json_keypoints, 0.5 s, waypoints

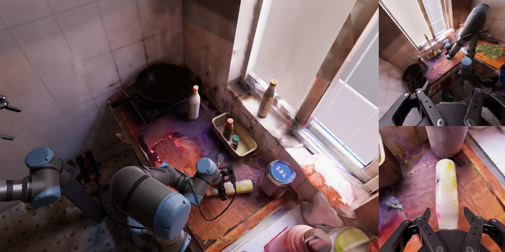R 350 -507 41, 22 -30 -93, -80 -60 1, 87. L -9 91 634, 50 -54 -68, -85 -47 -25, 88. Camera -153 -593 1291, 49 28 -82, 49 -87 0
{"right": {"points": [323.5, -471.1, 151.8, 392.7, -475.2, 40.2, 307.6, -539.7, 41.0]}, "left": {"points": [-68.9, 155.3, 715.8, -55.1, 65.7, 620.6, 36.3, 115.7, 647.5]}}

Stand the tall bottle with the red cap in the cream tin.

{"right": {"points": [323.3, -473.2, 142.3, 370.5, -494.0, 31.1, 330.8, -524.4, 31.2]}, "left": {"points": [-69.0, 155.3, 715.6, -55.1, 65.6, 620.4, 36.3, 115.8, 647.3]}}
